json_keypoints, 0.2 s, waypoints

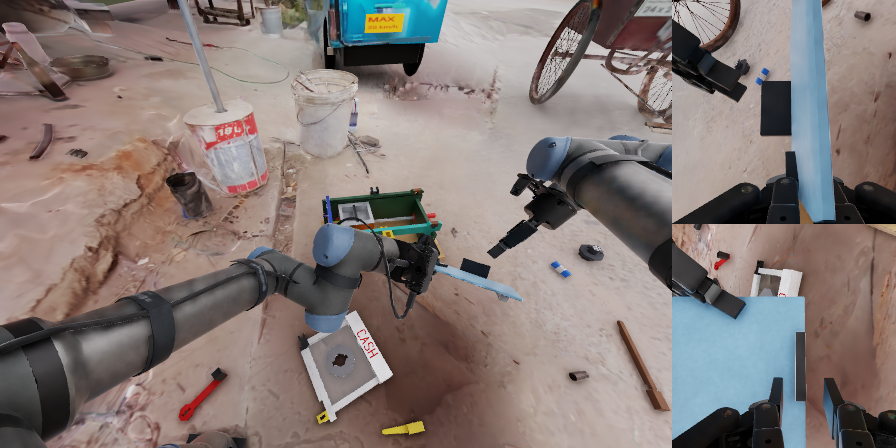R 439 -346 271, -36 65 -67, 52 -46 -72, 30. L 399 -213 260, 20 -83 -53, -70 25 -66, 7. Camera 94 4 750, 66 6 -75, 6 -100 -3
{"right": {"points": [482.0, -423.8, 352.2, 425.7, -334.9, 289.3, 451.6, -357.9, 253.4]}, "left": {"points": [375.3, -113.4, 323.4, 389.6, -209.1, 251.0, 408.9, -216.1, 269.3]}}

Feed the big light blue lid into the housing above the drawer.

{"right": {"points": [472.0, -404.8, 334.6, 415.7, -315.7, 271.9, 441.9, -338.8, 235.7]}, "left": {"points": [375.6, -113.2, 323.1, 392.4, -209.8, 253.3, 406.5, -214.9, 266.6]}}
